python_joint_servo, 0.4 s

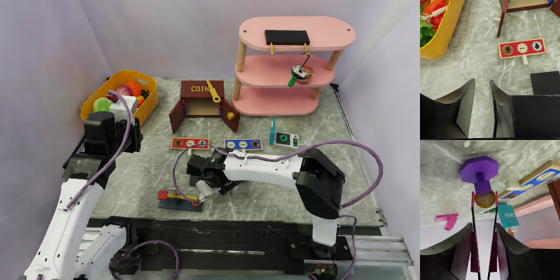R joints 65 112 81 -64 30 -56, 231 -55 91, 43 -27 -86, 79 57 22, 31. L joints -5 47 50 -34 4 2, 271 277 233, 86 -13 -50, -15 -99 1, 18. Camera -144 44 846, 55 1 -83, 2 -100 1
right.servo_j([1.135, 1.951, 1.415, -1.111, 0.525, -0.974])
right.gripper.move(0.031)
left.servo_j([-0.082, 0.815, 0.872, -0.590, 0.071, 0.035])
left.gripper.move(0.018)

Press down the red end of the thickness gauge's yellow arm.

right.servo_j([1.138, 1.952, 1.410, -1.106, 0.533, -0.969])
right.gripper.move(0.046)
